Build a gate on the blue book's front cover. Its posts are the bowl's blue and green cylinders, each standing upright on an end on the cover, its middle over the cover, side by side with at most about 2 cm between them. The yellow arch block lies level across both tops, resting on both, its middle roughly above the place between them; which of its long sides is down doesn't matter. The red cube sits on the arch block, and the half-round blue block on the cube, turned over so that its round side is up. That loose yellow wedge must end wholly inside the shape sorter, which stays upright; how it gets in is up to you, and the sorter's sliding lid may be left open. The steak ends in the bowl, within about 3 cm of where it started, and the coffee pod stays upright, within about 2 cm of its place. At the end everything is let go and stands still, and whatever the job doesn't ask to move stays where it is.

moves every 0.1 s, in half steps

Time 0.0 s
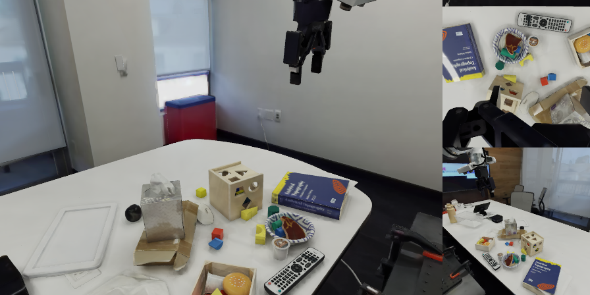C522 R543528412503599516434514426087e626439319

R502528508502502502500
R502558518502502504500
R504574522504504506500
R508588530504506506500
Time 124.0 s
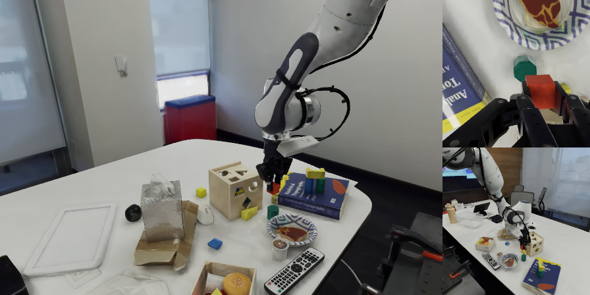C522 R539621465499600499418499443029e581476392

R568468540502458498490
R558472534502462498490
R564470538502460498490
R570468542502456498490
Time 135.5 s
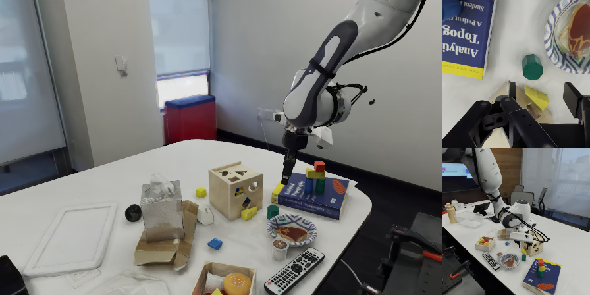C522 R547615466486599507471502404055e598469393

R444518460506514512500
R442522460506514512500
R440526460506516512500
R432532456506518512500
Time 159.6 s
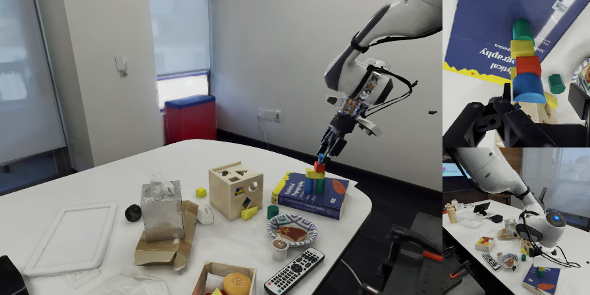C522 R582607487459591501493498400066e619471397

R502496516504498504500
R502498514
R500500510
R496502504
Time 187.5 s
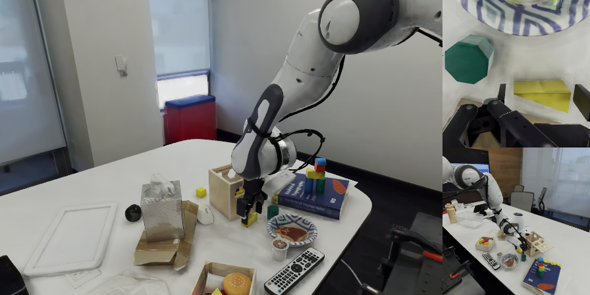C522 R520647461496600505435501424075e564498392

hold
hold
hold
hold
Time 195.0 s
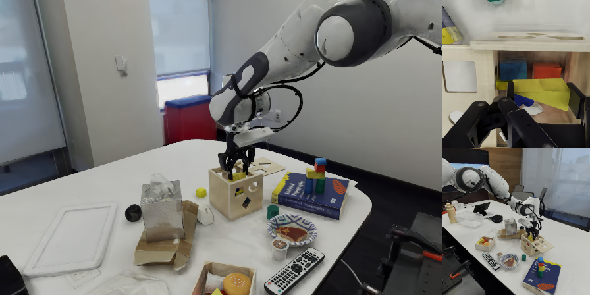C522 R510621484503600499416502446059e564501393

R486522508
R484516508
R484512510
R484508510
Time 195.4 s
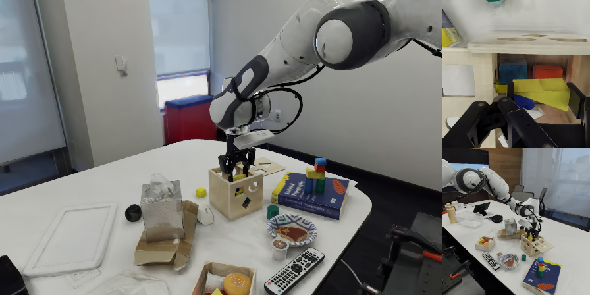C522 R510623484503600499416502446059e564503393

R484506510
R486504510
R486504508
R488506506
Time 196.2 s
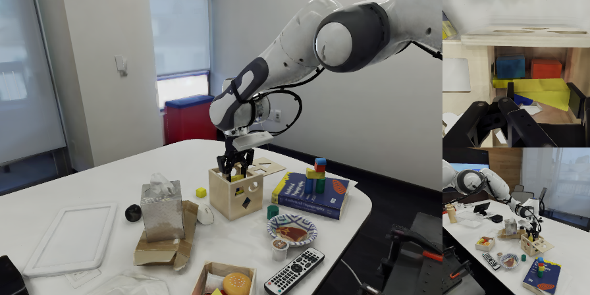C522 R509624485501600501416501446059e564504394

hold
hold
R498498496
R498500496
hold
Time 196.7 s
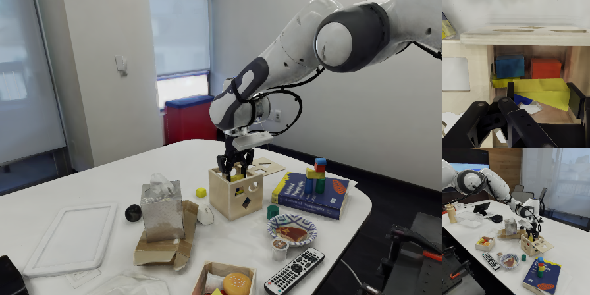C522 R508623486500600501415500447059e564504394

hold
hold
hold
R502500498500498498514
R502500498500498498511
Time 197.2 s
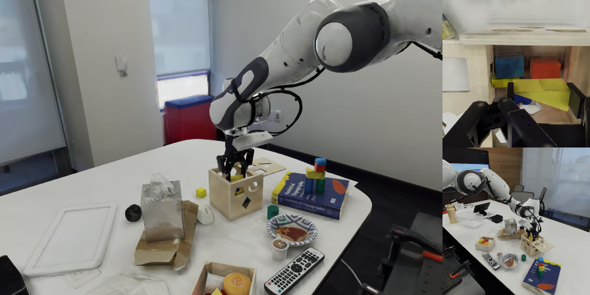C522 R508623485500600501415500447061e564504394

R502500498500498498511
R502500498500498498506
hold
hold
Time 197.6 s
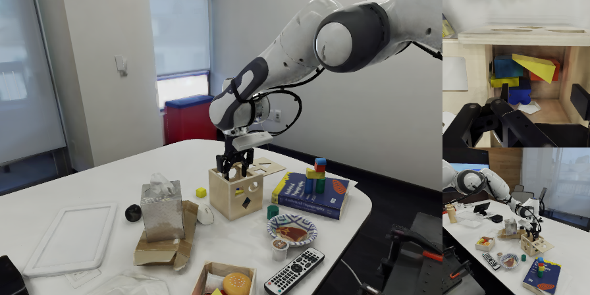C522 R508623485500600501416500446070e564504394

hold
R504500500
R504498500
hold
hold
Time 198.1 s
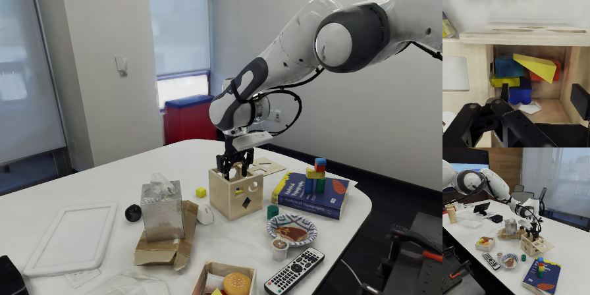C522 R508623485500600501416501446070e564504394

R502460498
R502420498
R500382498498500500517
R502354494498500500517
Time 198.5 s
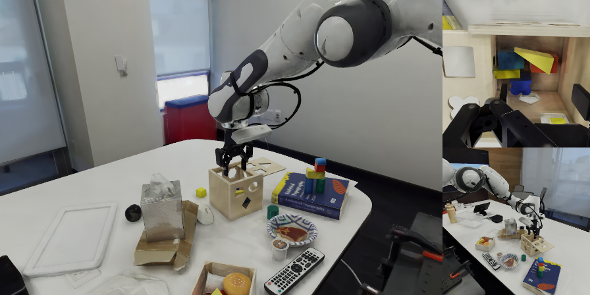C522 R507615487500600502416501446076e564500393

R506336488496500500515
R510332482496500500506
R514378480
R516428478
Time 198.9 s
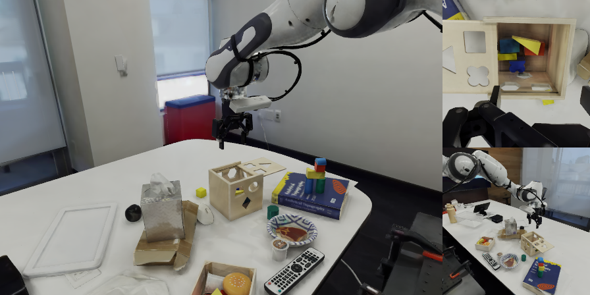C522 R506593488499600501416500446087e566489390

R518474480
R518500482
R514504484
R512498490
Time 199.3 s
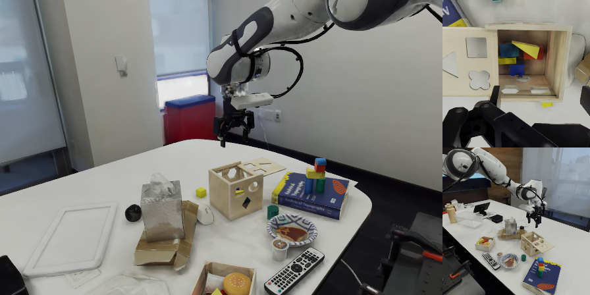C522 R507593486500600499416499446087e567487389

R508492494
R504488498
R502490500
R500494500
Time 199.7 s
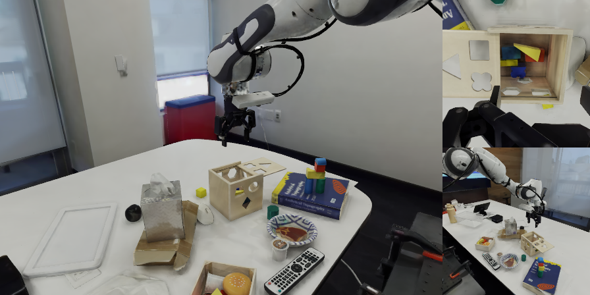C522 R509591485501600499416500446087e567485389

hold
R498504500
R496504502
R496504502
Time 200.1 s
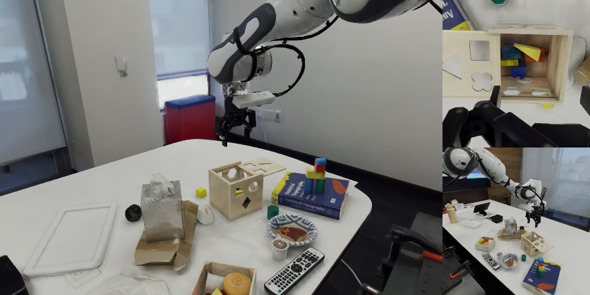C522 R509591485500600500416500445087e567484388

R496502502
R498502504
R498502504
R498502504
R498502504
R498502504
R498502504
R498502504
R498502504
R500502504
R498502504
R498502504
R498502504
hold
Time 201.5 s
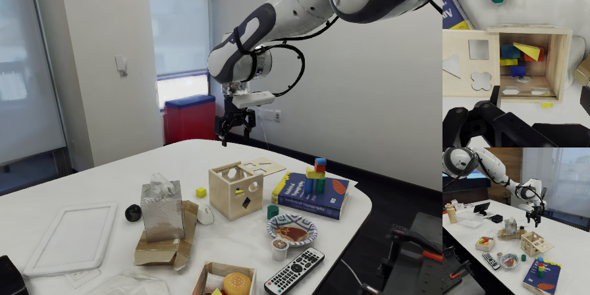C522 R509591485500600500416500446087e567484388

hold
hold
hold
hold
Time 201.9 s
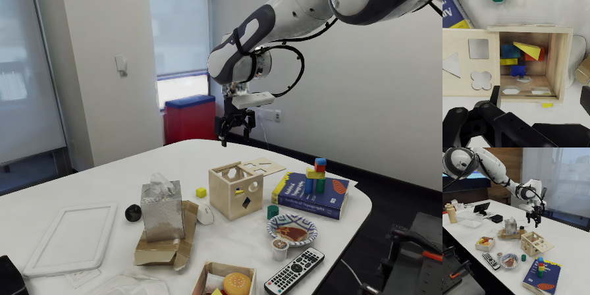C522 R508592485500600500416500446087e567485389

hold
hold
hold
hold
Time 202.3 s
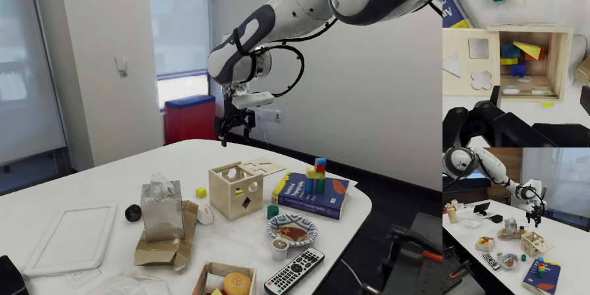C522 R508592486500600500416500446087e567485389

hold
hold
hold
hold
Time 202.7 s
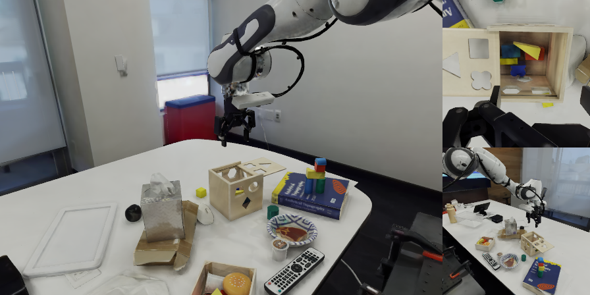C522 R508592486500600500416500446087e567485389

hold
hold
hold
hold
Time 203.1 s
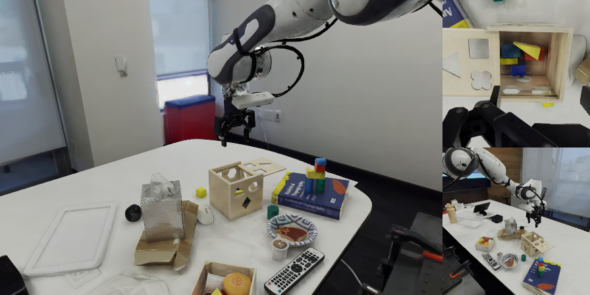C522 R508592486500600500416500446087e567485389

done
